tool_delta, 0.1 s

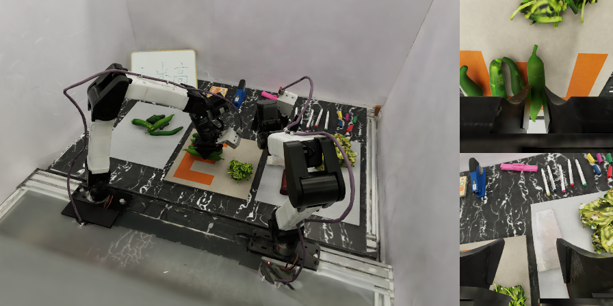R 150 687 777, 33 37 87, 91 14 -40, 88. L -89 789 744, 28 96 -7, -26 1 -97, 15. Camera 829, -1 72 69, 100 1 0

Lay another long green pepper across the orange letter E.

R500500500500500500500 L502501513498500499485
